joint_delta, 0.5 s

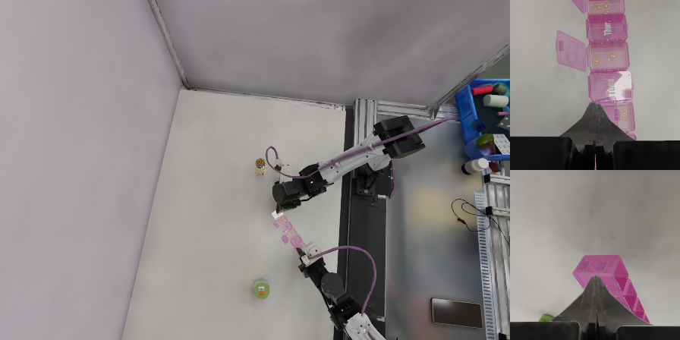R joints 29 97 53 -24 4 101, 316 -108 34, 38 12 -92, -88 -26 -40, 0. L joints -51 84 22 38 -1 -1, 233 24 57, 57 -69 -44, -77 -64 0, 0. Camera 384 42 1044, 3 -27 -96, -99 -14 0

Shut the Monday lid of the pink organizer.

R499513500496498497500 L443551464579437467500
